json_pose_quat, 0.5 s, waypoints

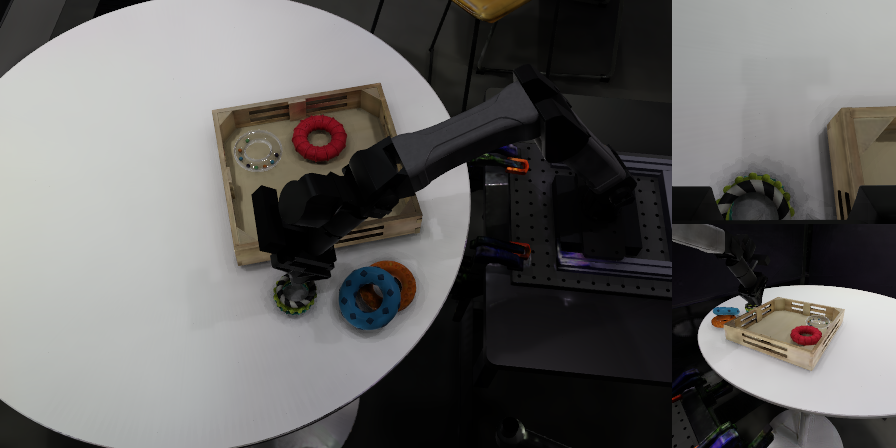R 507 218 36, 60 17 -78, 27 -96 0, 32. Camera 402 740 1071, 4 -51 -86, -100 -9 0
{"arm": {"position": [0.507, 0.218, 0.036], "rotation": [0.045, -0.935, -0.126, -0.329], "gripper": 0.032}}

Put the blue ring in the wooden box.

{"arm": {"position": [0.391, 0.216, 0.100], "rotation": [0.029, -0.964, -0.155, -0.212], "gripper": 0.040}}
